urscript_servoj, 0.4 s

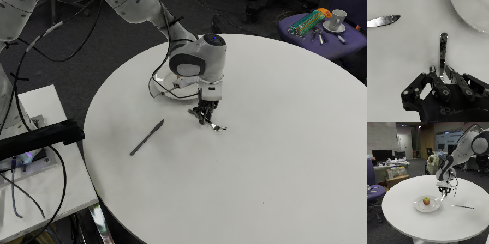R joints 6 45 -21 -103 22 142 43, 618 -157 19, -3 -1 -100, 95 32 -3, 35. Camera 171 -817 852, 32 60 -73, 88 -47 0
servoj([0.0980, 0.7804, -0.3607, -1.7945, 0.3921, 2.4808, 0.7499])
rq_move(154)

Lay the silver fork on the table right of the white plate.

servoj([0.0795, 0.7883, -0.3410, -1.7898, 0.4072, 2.5097, 0.7324])
rq_move(191)
